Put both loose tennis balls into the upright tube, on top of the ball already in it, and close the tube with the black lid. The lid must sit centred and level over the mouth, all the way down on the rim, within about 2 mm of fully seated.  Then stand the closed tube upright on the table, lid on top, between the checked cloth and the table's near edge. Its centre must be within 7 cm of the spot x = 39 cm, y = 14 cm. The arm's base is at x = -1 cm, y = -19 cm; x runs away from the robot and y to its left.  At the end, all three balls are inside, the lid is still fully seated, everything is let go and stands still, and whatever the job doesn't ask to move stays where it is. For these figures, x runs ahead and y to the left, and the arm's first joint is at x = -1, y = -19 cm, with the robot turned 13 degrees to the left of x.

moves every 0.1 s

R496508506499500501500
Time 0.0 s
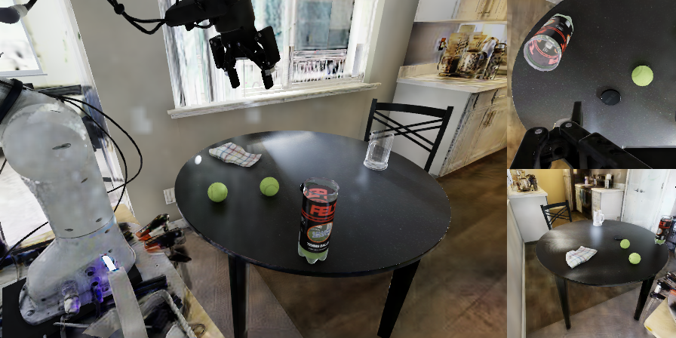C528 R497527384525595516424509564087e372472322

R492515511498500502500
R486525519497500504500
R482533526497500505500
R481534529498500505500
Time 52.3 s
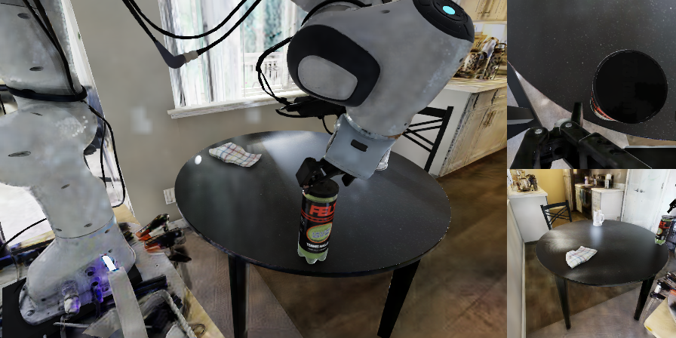C528 R534573360490585551597496524087e436463353

R504513492522509509500
R502513493523509507500
R502513494523509506500
R501514494523509505500
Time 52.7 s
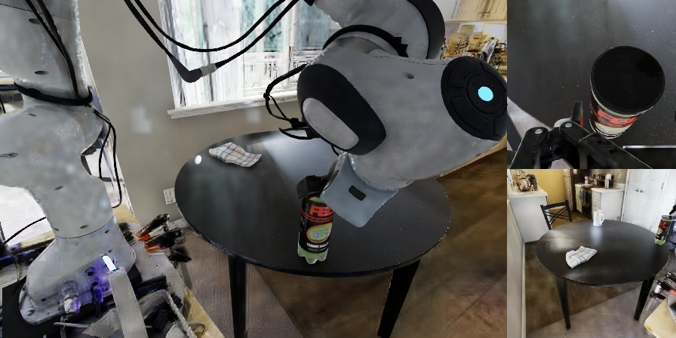C528 R534575358493570571599496513087e443467350

R500514495523509504500
R499514495523508504500
R499514496522508504500
R499513497517506504500
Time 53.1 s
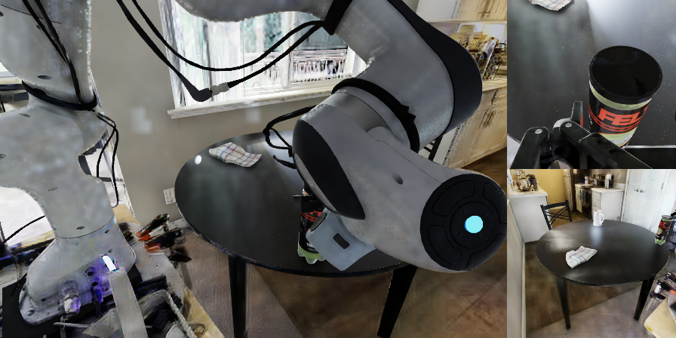C528 R534577357501552586600496502087e450471346

R499513498516505504500
R498512499516505503500
R499511500514504503500
R498511500513504503500
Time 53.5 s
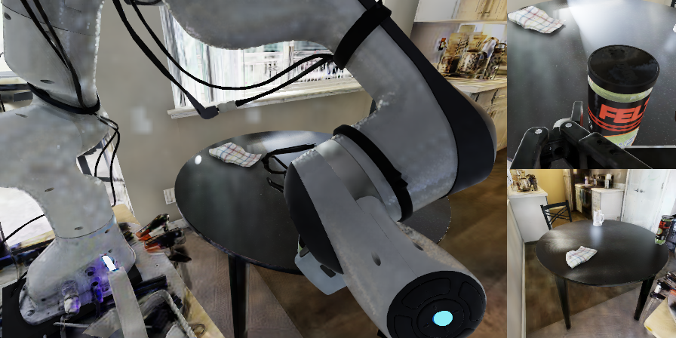C528 R534579356506539592600497495087e454474343

R498510500512503503500
R498508502508502503500
R498507502505500503500
R499506503503499503500
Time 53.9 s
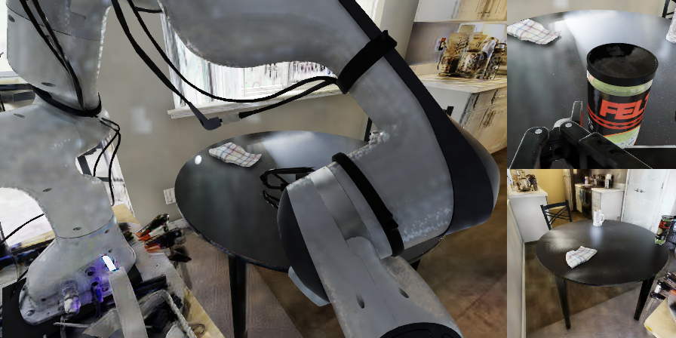C528 R534580355509533594600498492087e457476342

R499504503503499503500
R499504503502499503500
R499505502502499503500
R500505501
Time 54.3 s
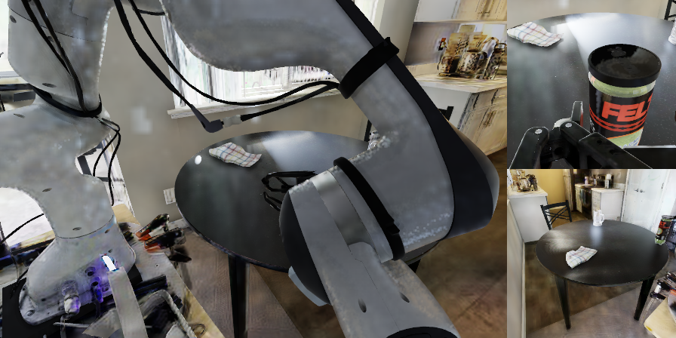C528 R533581356507531595600499493087e458477341

R500503500
hold
hold
R501498500
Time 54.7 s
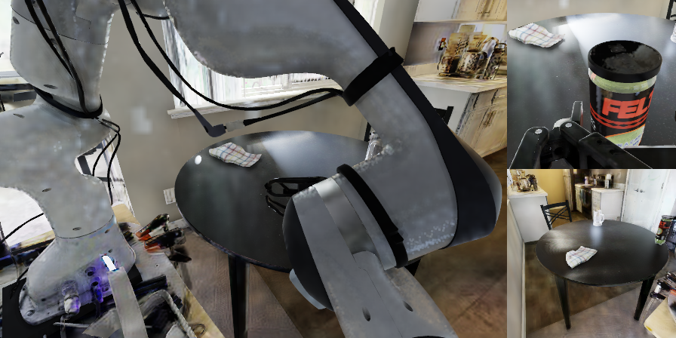C528 R533582356507530595600500493087e459478341

R500498500
hold
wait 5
R500502510
R500505519
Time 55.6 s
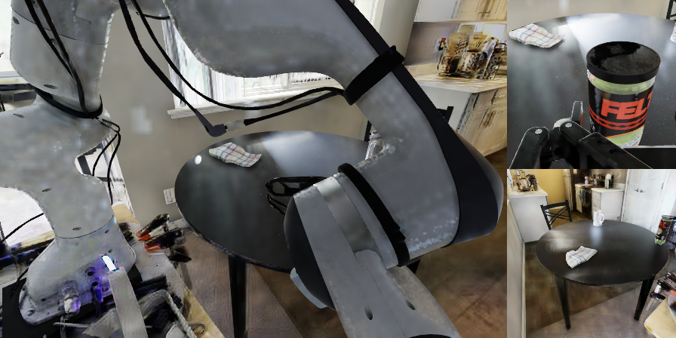C528 R534582357506530595600501493087e459478341

R501509529
R502513535
R502515534
R502515530497501499500
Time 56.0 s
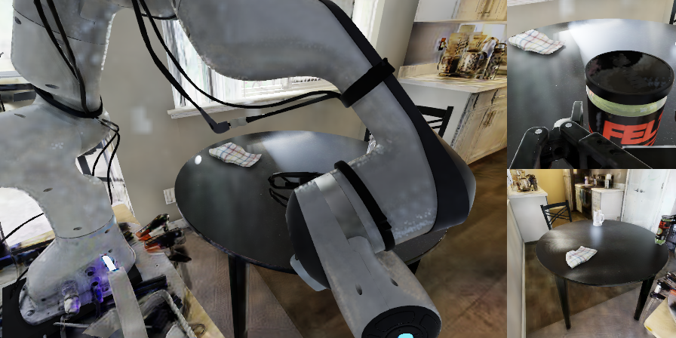C528 R534583366505528596600501494087e460479343

R501512521496502499500
R500510512496502499500
R500507506496502499500
R500505502497502498500
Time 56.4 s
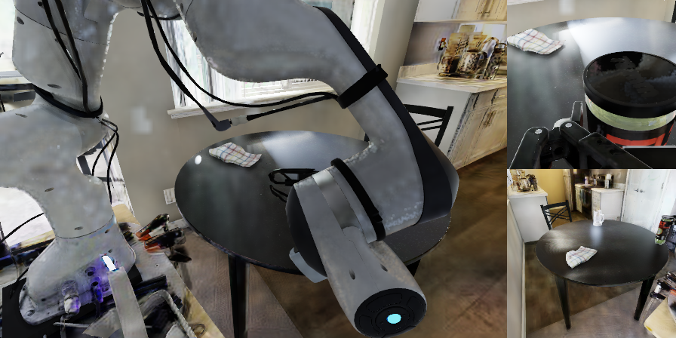C528 R535585370505528596600502494087e460479345

R500505502497502498500
R499505502497502498500
R499505501496501498500
R499503502497501498500
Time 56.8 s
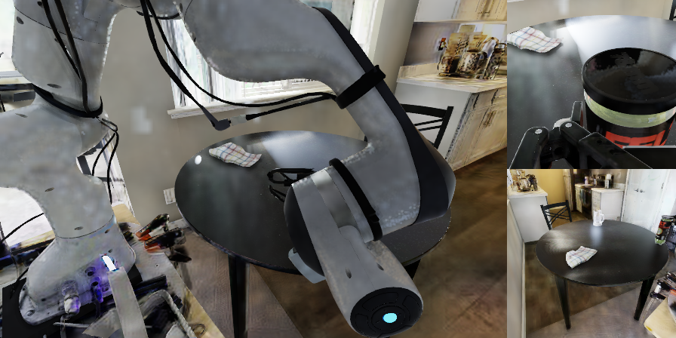C528 R535586370506529595600502493087e460478345

R499501502498500498460
R499500501499500499460
R499500500499500499460
R500501499500500500460
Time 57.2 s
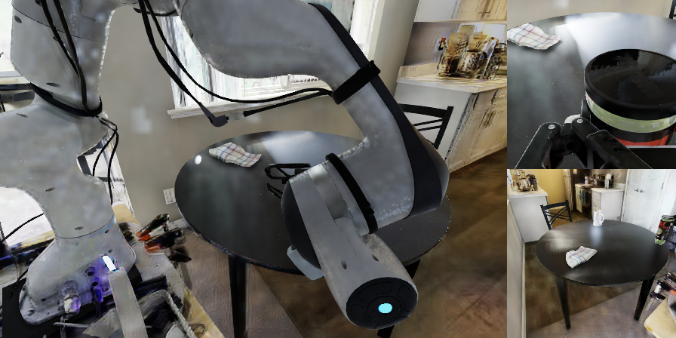C528 R534586371507531595600500493073e459477346

R500501498500500500460
R500501498500500500460
R500501498500500500460
hold
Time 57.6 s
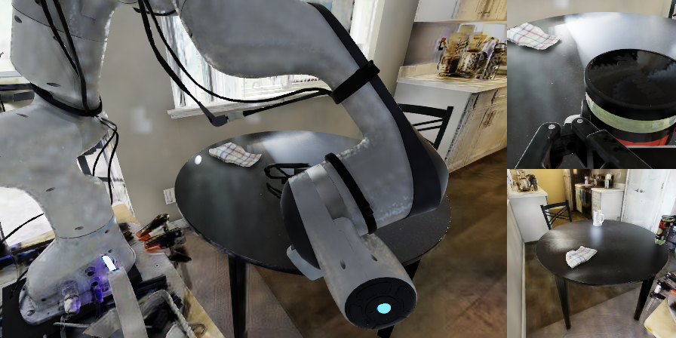C528 R534586370507531595600500492073e458477346

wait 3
R500490500
R499479501
R490476513500496500490
R480473526501492501490
R473475532501490501490
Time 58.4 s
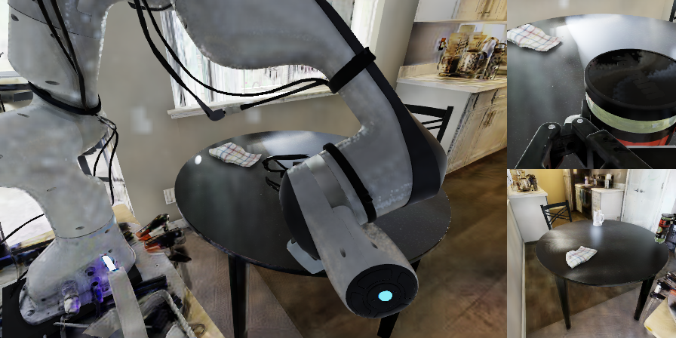C528 R533583373506531595600498495073e456475347

R467480538500488502490
R463485539500487502490
R464488538500488502490
R463490538500487502490
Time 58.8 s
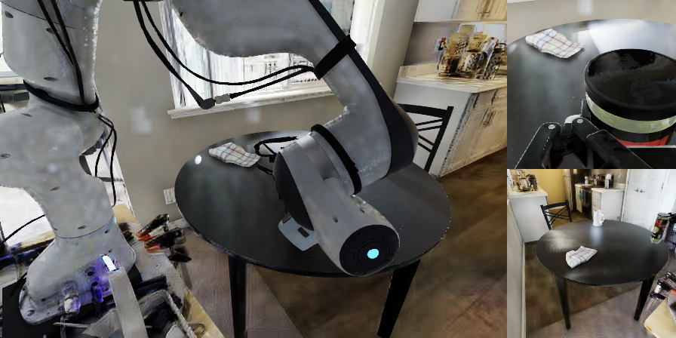C528 R525580384495531595600499505073e452472350

R463492538500487501490
R465493536499487501490
R465493537499487500490
R464493537499487500490
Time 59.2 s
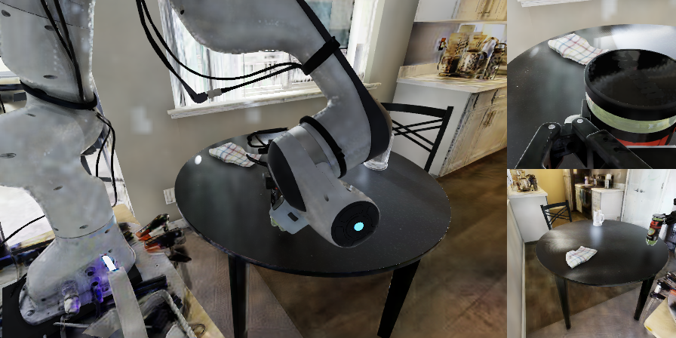C528 R516580395484529594599500516073e450470353

R466493535499487500490
R465494536498487500490
R465494536498487499490
R467494534498487499490
